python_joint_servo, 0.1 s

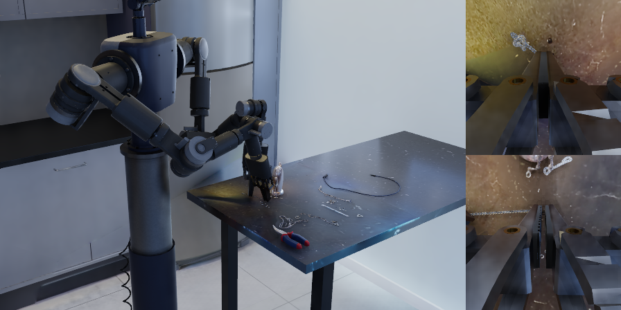R joints -40 103 26 -65 42 78 -6, 420 137 21, 12 34 -93, 94 -35 -1, 3. L joints -97 -112 129 -109 9 131 -153, 346 170 16, -9 -5 -99, 89 44 -10, 0. Camera 949 -1674 873, -32 88 -34, 94 34 0
right.servo_j([-0.696, 1.795, 0.457, -1.135, 0.729, 1.363, -0.103])
right.gripper.move(0.003)
left.servo_j([-1.690, -1.954, 2.260, -1.910, 0.152, 2.280, -2.679])
left.gripper.move(0.000)

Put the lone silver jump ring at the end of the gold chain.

right.servo_j([-0.696, 1.795, 0.457, -1.135, 0.729, 1.363, -0.105])
right.gripper.move(0.018)
